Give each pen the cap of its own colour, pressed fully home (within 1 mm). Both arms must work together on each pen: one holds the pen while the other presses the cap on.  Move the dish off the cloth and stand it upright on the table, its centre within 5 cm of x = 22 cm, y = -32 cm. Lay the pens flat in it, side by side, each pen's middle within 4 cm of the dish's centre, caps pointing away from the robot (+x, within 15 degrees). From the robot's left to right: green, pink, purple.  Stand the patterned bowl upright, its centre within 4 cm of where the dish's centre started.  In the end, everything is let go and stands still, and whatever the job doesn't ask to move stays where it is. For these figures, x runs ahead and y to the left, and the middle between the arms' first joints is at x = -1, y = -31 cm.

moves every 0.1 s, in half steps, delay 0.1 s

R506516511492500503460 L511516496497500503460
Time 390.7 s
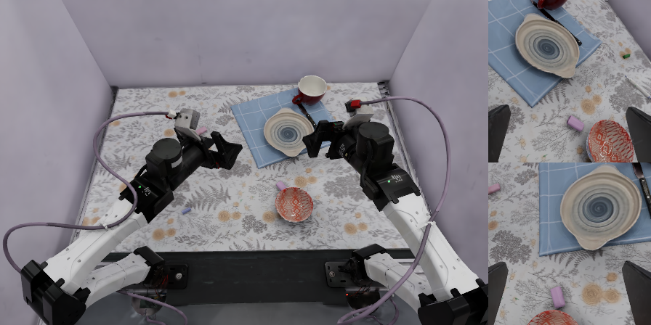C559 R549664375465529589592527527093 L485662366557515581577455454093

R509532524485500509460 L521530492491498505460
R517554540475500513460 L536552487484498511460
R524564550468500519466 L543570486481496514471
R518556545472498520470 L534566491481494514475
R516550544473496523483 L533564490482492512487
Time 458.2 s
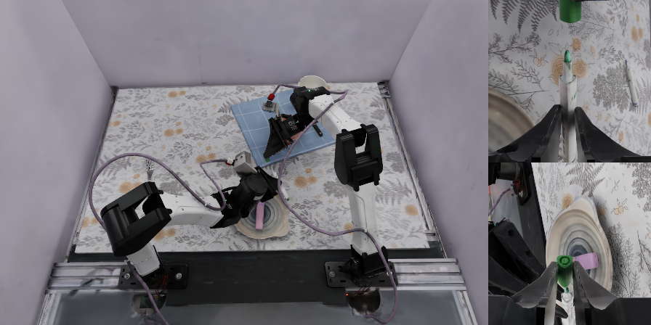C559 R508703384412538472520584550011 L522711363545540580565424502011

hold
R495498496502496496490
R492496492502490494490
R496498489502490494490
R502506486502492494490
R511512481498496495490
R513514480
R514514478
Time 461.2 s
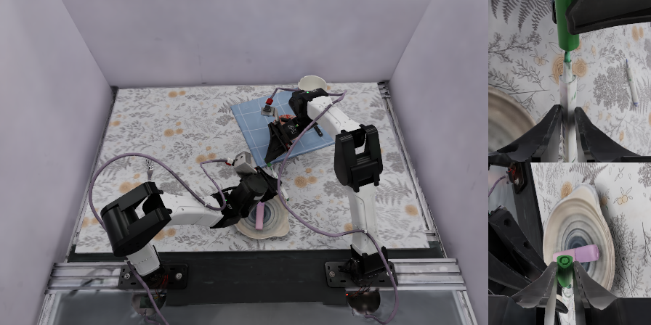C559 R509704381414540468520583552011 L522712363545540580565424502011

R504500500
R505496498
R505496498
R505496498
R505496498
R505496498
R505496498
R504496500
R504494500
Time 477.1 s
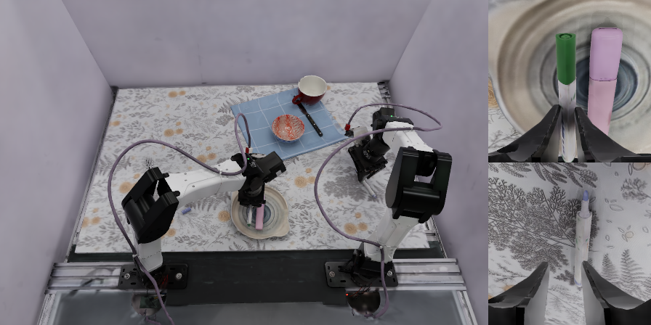C559 R593725376487599511592507539025 L499723346501596529600501493011

R519486502505504489500 L504506491487500499490
R519486502503504488500 L503506493487498499490
R517488501502504490500 L501506494489498500490
R513492501501502492500 L501504494493498501490
R508496501 L499502493
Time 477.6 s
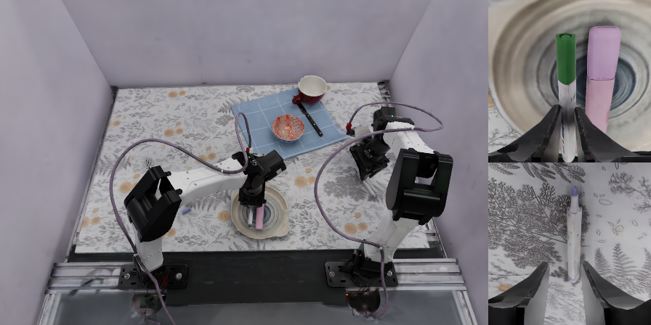C559 R595723376491599513593503538025 L500724346501597525600501494011

R504498502
hold
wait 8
L504510506
L508520508501500498490
L508520508
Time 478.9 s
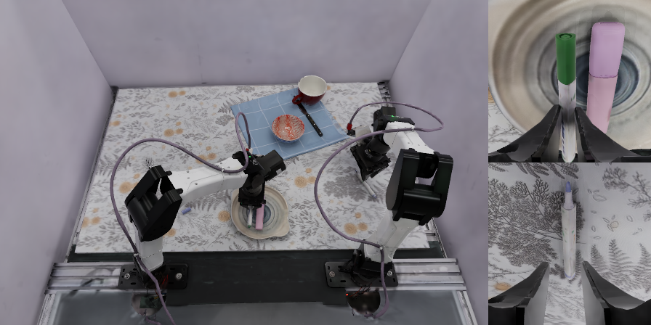C559 R596723376493599513593501537025 L499724345500597523600501494011

L508524508
L505524504
L504528502
L498530499
L495536496
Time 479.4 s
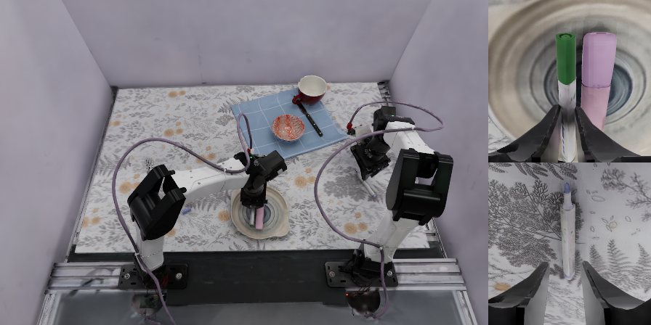C559 R596723376493599513593501537025 L501726346502597524600500494011

L495536496
L495534496
L496528498
L496522498
L497518497
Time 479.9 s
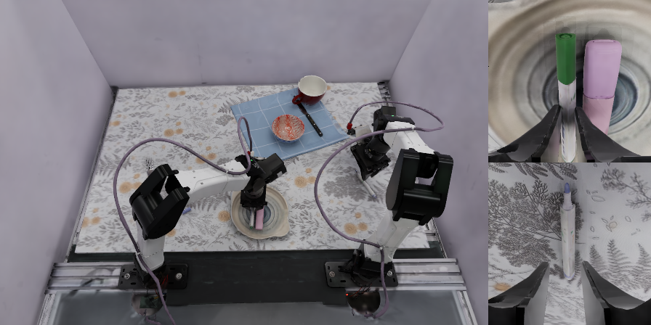C559 R596723376493599513593501537025 L501729346502597524600500494011

L495518496
L493518495
L493516495
L496510498
hold
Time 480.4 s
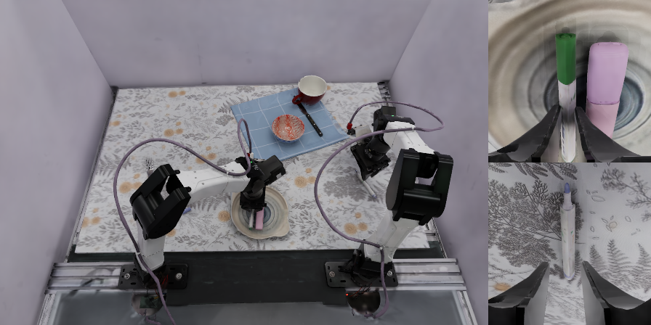C559 R596723376493599513593501537025 L500731346501597524600500494011

hold
hold
hold
hold
L499500497498500499514
L499500497498500499507
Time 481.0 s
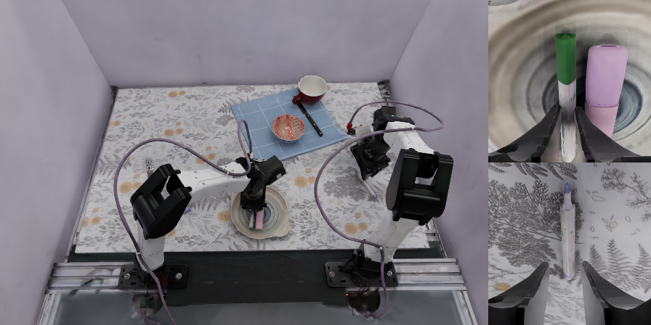C559 R596723376493599513593501537025 L501731346501597524600500494011

L499500497498500499505
hold
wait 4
L499480502
L499460502
L497438501500504500500
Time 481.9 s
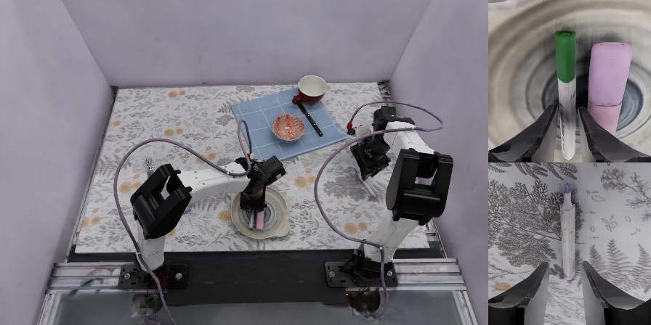C559 R596723376493599513593501537025 L500732345501597523600500494017

L498414504500508500500
L473402506497522501500
L439396504495536502500
L409414500492544503500
L399432496491548505500
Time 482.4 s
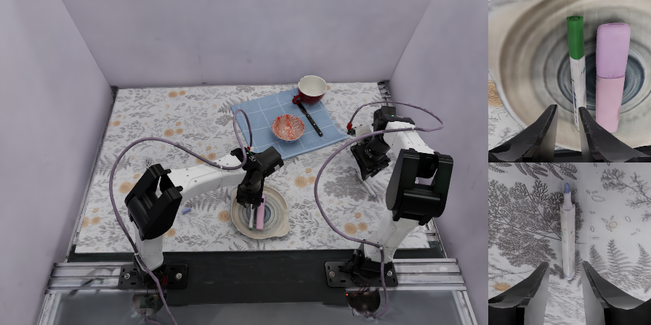C559 R596723376493599513593501537025 L496722346502598520599501486017

L413458491491544505500
L409480483489546510500
L409488483487548510500
L417488486489544506500
L413486489489546504500
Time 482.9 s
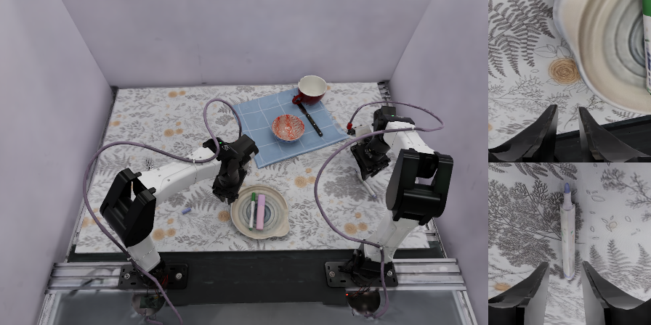C559 R596723376493599513593501537025 L479716347502599514593504463017

L413486489492548503500
L420490487492544503500
L418496489489546504500
L417498490489548504500
L424502489489544504500
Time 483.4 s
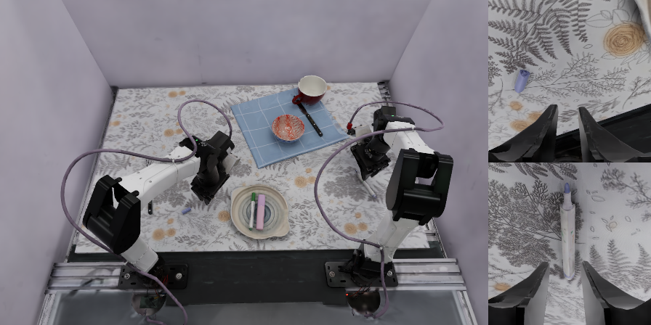C559 R596723376493599513593501537025 L462716347501600509583504444017

L429508489490542502500
L441512490493540501500
L448514489493538501500
L457512493494534499500
L474506500496528498500
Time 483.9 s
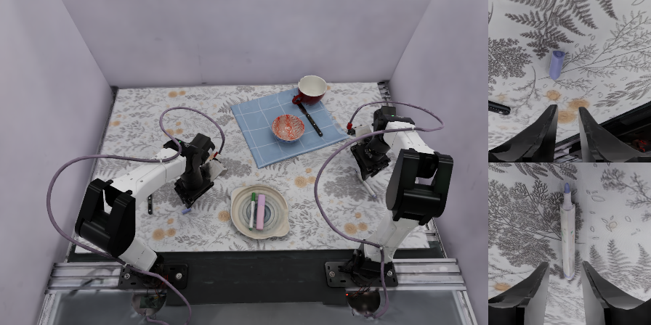C559 R596723376493599513593501537025 L448720345498600501570502428017

L486506503500522496500
L495510502502516496500
L500514500502514496500
L501512503502510496500
L500512504502510496500
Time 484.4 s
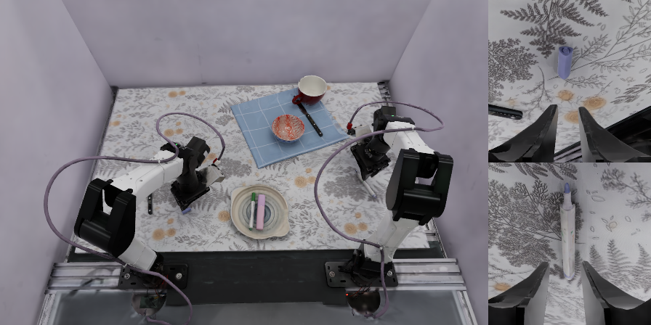C559 R596723376493599513593501537025 L444723345498600499561501421017

L500512504502508496500
L499514502499508497500
L502508501499506497500
L504504502
L503502499
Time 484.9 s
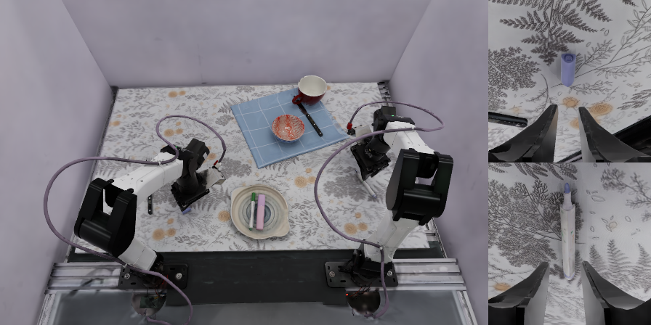C559 R596723376493599513593501537025 L444725345498600500558501419017

hold
L502502496
hold
hold
R500506500 L506506502498502499509
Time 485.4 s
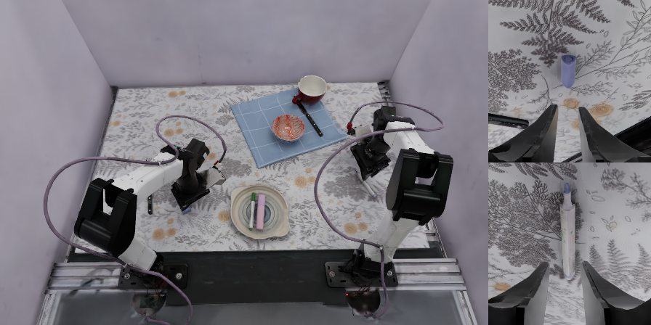C559 R596723376493599513593501537025 L444725345499600500557501418017

R502514501502498501500 L508512506498504499509
R502520501 L511516509500506500507
R504526502502496501500 L516518513503510499500
R503536497 L515522511503508499500
R501544492 L510524507503506499500
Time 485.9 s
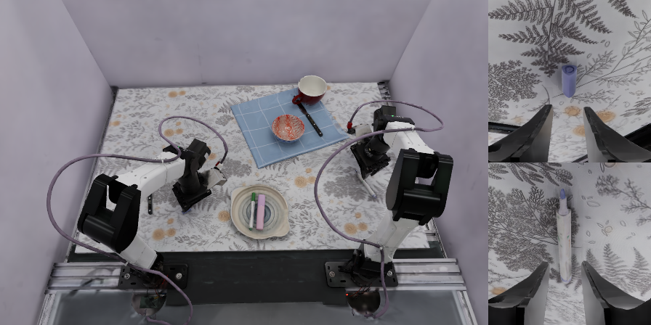C559 R596723378494599516593500538025 L445728346499600499556500417025

R502546490 L507526503
R500544489 L508522501
R501540492 L509520504
R501538492 L509518504
R499540491 L509518504
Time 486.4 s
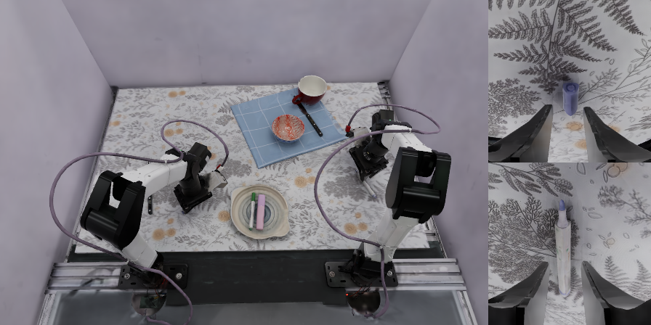C559 R596728378494599516592499539025 L445732346499600499555500417025

R500538489 L509516504
R501532487 L509512504
R501526487 L508506501
R501522487 L508502501
R499522487 L506500501
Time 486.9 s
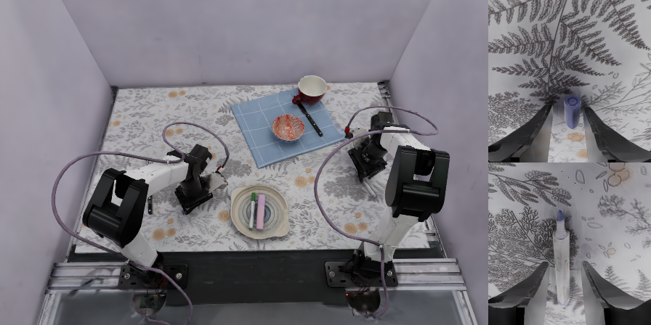C559 R596730378494598516592499539025 L445735347499600499555500417025

R500522485 L506500501
R500522485 L507500499
R499518487 L507500499
R501512494 L504500500
hold
